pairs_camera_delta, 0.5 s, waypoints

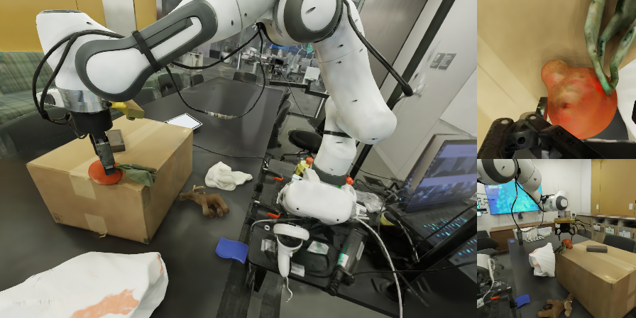R -368 19 536, -13 83 55, 64 49 -59, 87. Camera 678, 16 -83 -53

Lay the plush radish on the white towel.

position x=-13 y=+20 z=+10 rotation rx=-0.3 ry=-1.5 rz=+0.2 grip=-1
